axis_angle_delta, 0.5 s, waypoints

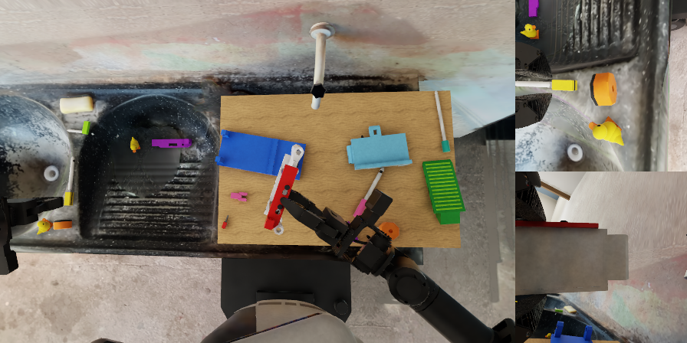R 317 10 201, 53 82 21, 29 5 -96, 88. L 302 637 61, 23 3 -97, -1 100 3, 18. Camera 281 -5 890, 12 9 -99, 1 -100 -9

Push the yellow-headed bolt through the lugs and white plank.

right position: 0.0 0.0 0.0; rotation: -0.42 -0.79 -0.45 0.1; gripper: 4.7
left position: -0.1 0.0 -4.3; rotation: -0.77 -0.45 -0.45 1.9; gripper: 3.3
